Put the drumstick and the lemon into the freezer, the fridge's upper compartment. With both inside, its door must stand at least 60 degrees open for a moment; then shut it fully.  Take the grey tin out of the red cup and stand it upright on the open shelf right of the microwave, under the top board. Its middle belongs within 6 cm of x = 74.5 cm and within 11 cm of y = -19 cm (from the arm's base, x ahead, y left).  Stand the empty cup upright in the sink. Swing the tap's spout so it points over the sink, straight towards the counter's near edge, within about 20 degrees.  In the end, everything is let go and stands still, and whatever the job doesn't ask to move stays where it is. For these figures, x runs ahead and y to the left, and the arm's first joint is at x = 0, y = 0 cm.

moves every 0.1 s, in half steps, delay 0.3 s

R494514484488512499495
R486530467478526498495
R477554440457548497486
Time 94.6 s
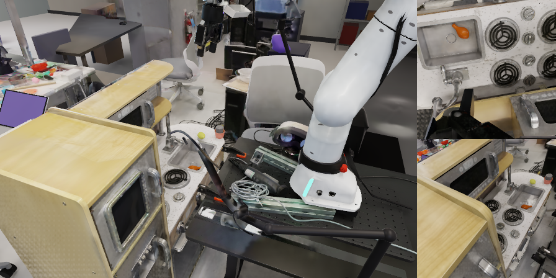C533 R500572492485599495456489411088e605493423

R470572421441564494491
R467582410431576494483
R465584409427582493491
R465582409425584492483
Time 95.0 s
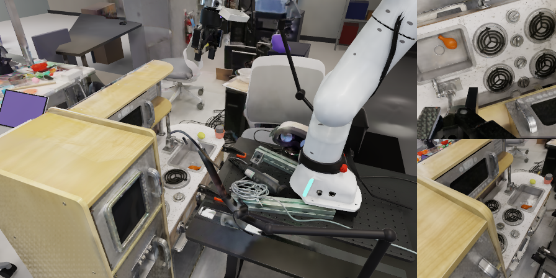C533 R497577484483597481440475424073e602493424

R464580411425586492491
R463582409425586492484
R462584405425586492491
R466584397429582493487
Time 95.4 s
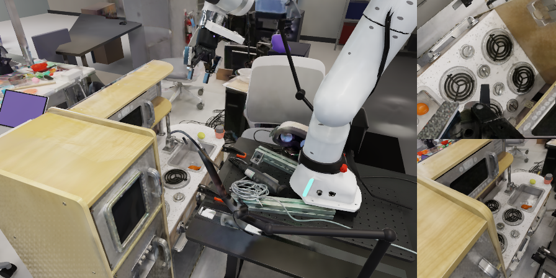C533 R491590470473585454416456468054e596492428

R469584392432578492494
R477578386438570491492
R483572381442562492500
R488566378446554491500
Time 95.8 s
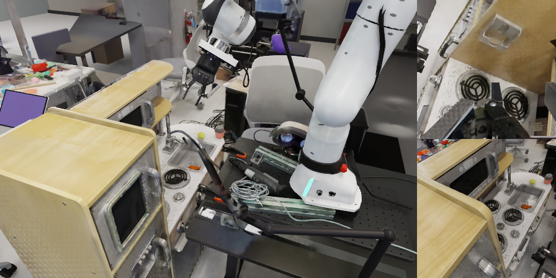C533 R485602454452564439413455522039e592492430

R493562376452546495500
R497560377455540496500
R498560377459538497500
R498558379459534499500
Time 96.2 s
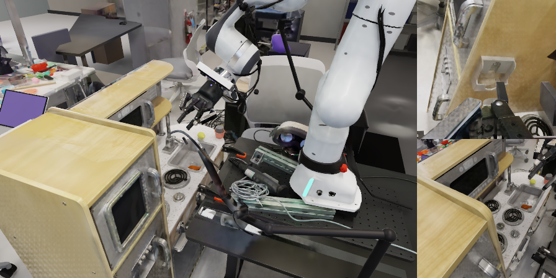C533 R481612435436545438424471558036e587493430

R498554379458532501500
R498550396465528501500
R498546410469526500500
R495536434477520502500
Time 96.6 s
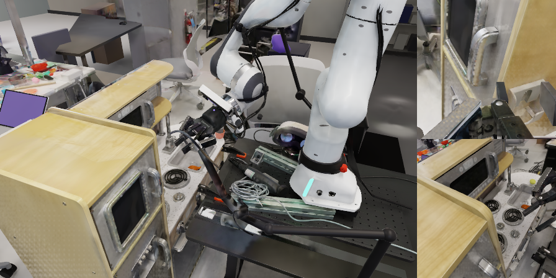C533 R481620415425532443437487576036e579494430

R496526453483514502500
R496514476489510501500
R496506491495506503500
hold
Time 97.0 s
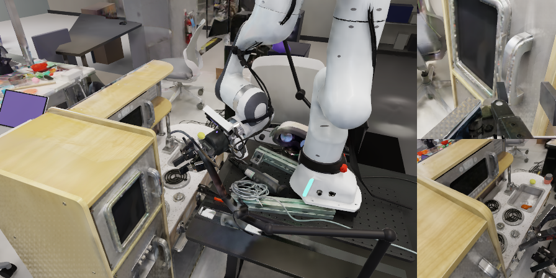C533 R480626402419525447445499584036e569496428

R498496499
R498496499
R498496499
hold
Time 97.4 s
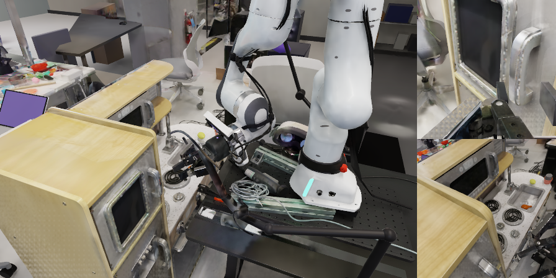C533 R480628401418524448447501585036e566497428

hold
hold
hold
hold
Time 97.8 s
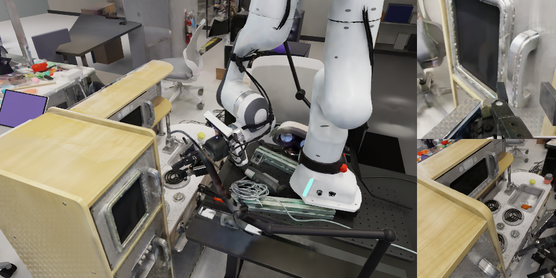C533 R480627401417523449447500585036e566497428

hold
hold
hold
R480508490500504500500
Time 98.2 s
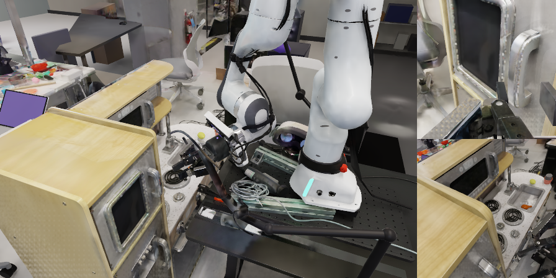C533 R480627401417522449447500585036e565497427

R458518478498508501500
R437530466498510501500
R419540457498510501500
R421540462500506500500
R430536468
R452528485
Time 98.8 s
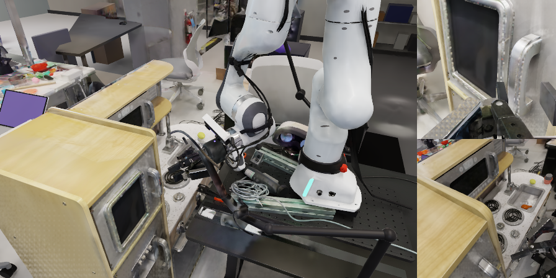C533 R475628398414520454453500588036e561499426

R470518496
R481512503501500498465
R487506503501500498465
R487504503501500498467
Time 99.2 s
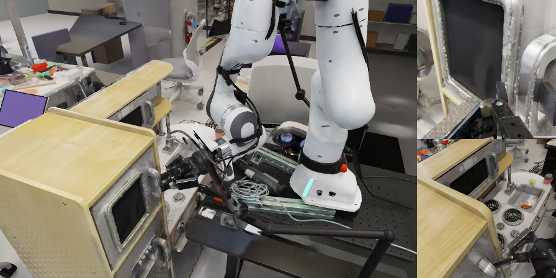C533 R468632393413520454453500589036e554502424

R487504501501500498477
R505504491501500498479
R522502481501500498479
R542502468501500498479
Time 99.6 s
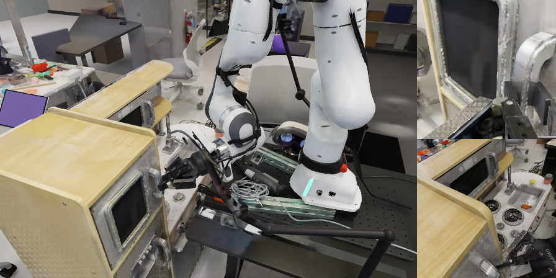C533 R468632394413520455454500589022e553502424

R563502453
R582502435
R596502421501492498490
R590502423501490498490
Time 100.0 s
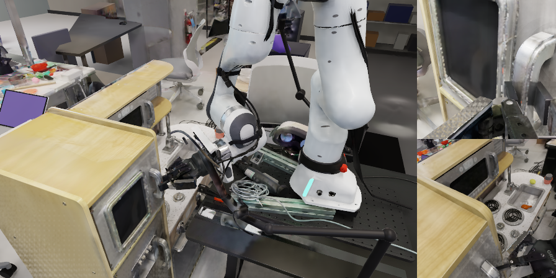C533 R469632393412520457456500590022e554502423

R575502431501488498490
R554500446502488499490
R538500459502490499490e512494501
R530500467502492499514e509496505
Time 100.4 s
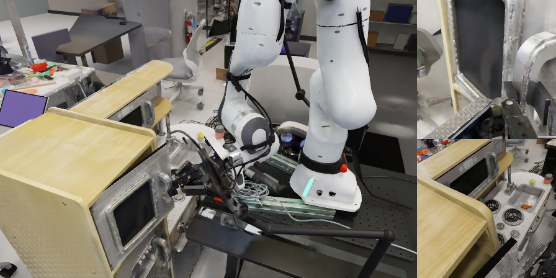C533 R477633387411520458457501591021e555501421

R527500470501492498509
R533502484500490500509
R541502503500488500500
R545504518499490502500
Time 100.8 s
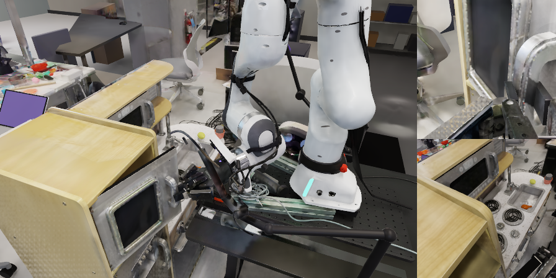C533 R481632383412520456456501590028e556501421

R543502526499490502500
R535500524499494504500
R524496517
R518494509
